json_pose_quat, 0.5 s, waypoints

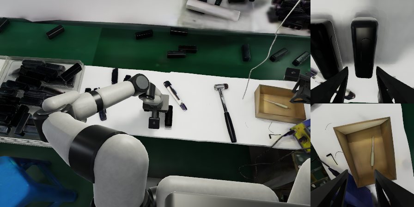R 449 -392 155, 8 19 -98, 95 -33 1, 44. L 398 134 37, 13 -1 -99, -2 100 -2, 48. Camera 5 99 878, 44 5 -90, 10 -99 0
{"right": {"position": [0.449, -0.392, 0.155], "rotation": [0.055, -0.809, -0.578, -0.087], "gripper": 0.044}, "left": {"position": [0.398, 0.134, 0.037], "rotation": [0.066, -0.013, 0.998, -0.007], "gripper": 0.048}}

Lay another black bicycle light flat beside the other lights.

{"right": {"rotation": [0.054, -0.809, -0.578, -0.087], "gripper": 0.045}, "left": {"position": [0.404, 0.222, 0.093], "rotation": [0.092, -0.121, 0.988, 0.012], "gripper": 0.040}}
